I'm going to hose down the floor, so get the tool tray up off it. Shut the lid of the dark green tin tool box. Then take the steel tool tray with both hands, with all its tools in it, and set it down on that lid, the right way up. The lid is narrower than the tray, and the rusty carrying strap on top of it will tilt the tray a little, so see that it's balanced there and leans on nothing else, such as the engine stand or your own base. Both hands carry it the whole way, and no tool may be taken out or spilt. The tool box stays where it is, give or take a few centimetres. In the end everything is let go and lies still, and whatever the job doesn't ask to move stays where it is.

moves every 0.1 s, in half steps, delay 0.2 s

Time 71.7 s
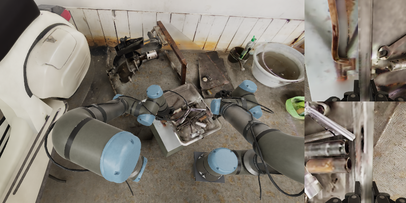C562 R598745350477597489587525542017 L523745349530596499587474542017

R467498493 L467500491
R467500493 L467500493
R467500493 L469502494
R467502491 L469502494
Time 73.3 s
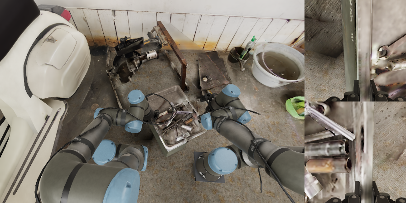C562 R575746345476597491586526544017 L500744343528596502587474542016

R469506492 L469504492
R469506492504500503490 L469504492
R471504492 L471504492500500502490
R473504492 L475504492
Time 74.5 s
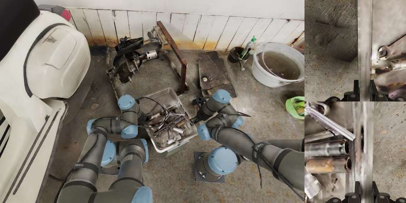C562 R563749342474596494586526544017 L488747340526596505587474541017

R492508497 L493510495
R492508497 L492508497
R492506497 L492508497
R492506497 L494506497
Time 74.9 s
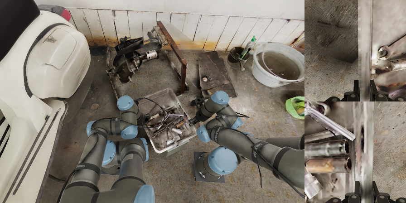C562 R561751342474597495586525544017 L487748340526596505587474541017

R494506497 L494506497
R494506499 L496506497
R496506497 L497506495
R494506497 L496506497
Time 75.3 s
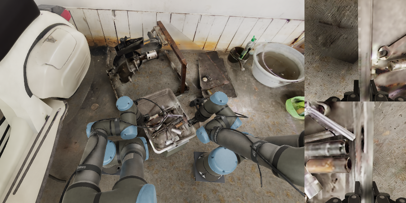C562 R560752341474597495586525544017 L486749339526596505587474541017

R494504497 L496506497
R494504497 L494506497
R494504499 L496506497
R494506497 L495506495
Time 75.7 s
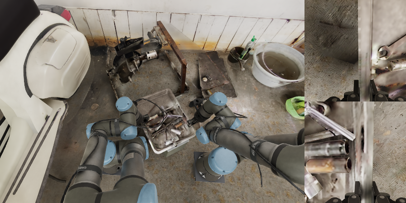C562 R560752341474597495586525544017 L485750339526596505587474541017

R496506497 L496506497
R494504497 L496504497
R496504497 L496506497
R496504497 L496504497
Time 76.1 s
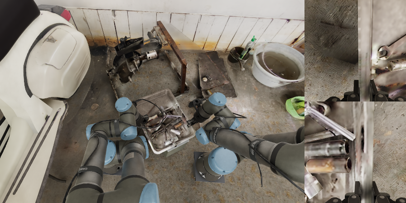C562 R559753341474597495586525544017 L484751339526596505587474541017

R498502500 L498504498
R498502500
hold
hold
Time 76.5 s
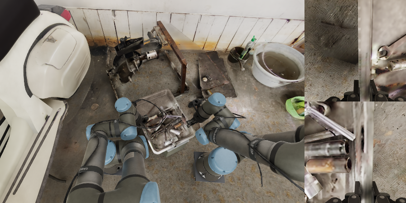C562 R559754341474597495586525544017 L484751339526596505587474541017

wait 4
R498502500504500501490 L500502498504500501490
R500504500506500501490 L500504500508500501490
R500502500506500501523 L500502500506500501524
R500500502502500500523 L502500502502500498524
R500500500502500500523 L502498500500500500524
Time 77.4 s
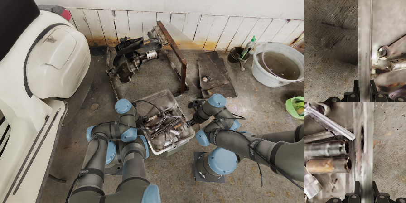C562 R559754341474597497586525545017 L484752338526596507587474541017

R502502500500500500514 L500500500500500500516
hold
hold
hold
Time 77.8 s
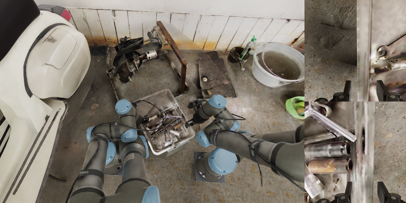C562 R558754341473596498586525545040 L484752338526596508587473541040

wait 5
R502492500 L498492500
R504484501 L496484499
R508474501 L494474501
R508470501 L492470499
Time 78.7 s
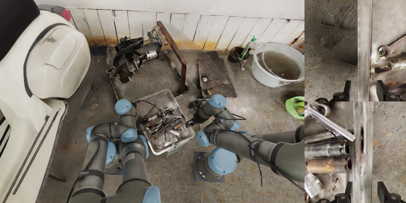C562 R559754341474596497586525545040 L484751338526596507587473541040

R508468501 L490468499
R506470501500500500540 L490470499502500500540
R508470501500500500540 L490470501502500500540
R508468501500500500540 L492468499500500500540
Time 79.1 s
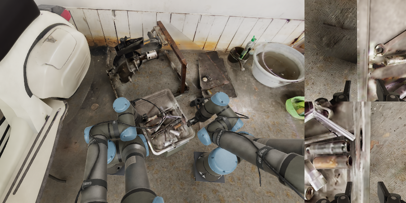C562 R560748341474596498586524545040 L483746338526596507587473541040

R508468501500500500533 L492468499500500500536
R506468499500500500520 L492468499500500500523
R508470499500500500508 L490470501502500500511
R508468501 L490468499
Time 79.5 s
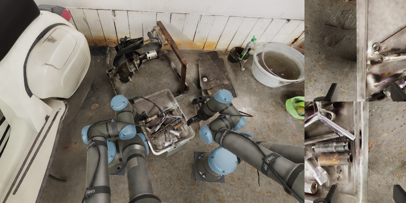C562 R562743341474597498586524545084 L481740337526596508587473541082

R508470501 L490470499
R504480501 L494480499
R500492500 L496492501
hold
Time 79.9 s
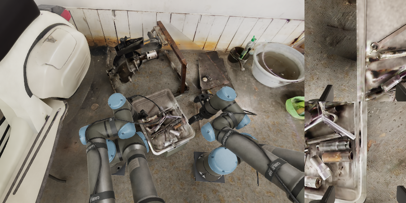C562 R563737341474597498586524545087 L480735337526596508587473540088

hold
hold
hold
hold
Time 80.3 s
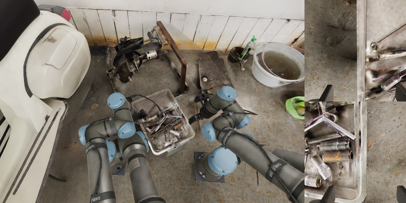C562 R563737341474597498586524545087 L479735337526596508587473540088

hold
hold
hold
hold
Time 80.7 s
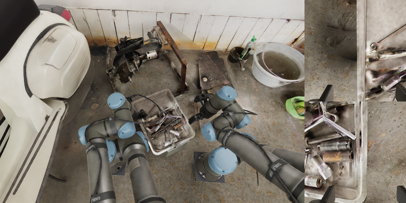C562 R563737341474597498586524545087 L479734337526596508587473540088

hold
hold
hold
hold
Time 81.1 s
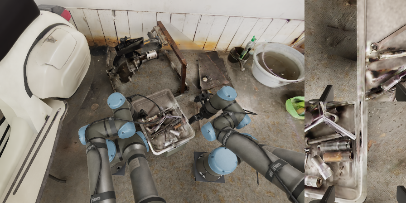C562 R563737341474597498586524545087 L479734337526596508587473540088

done
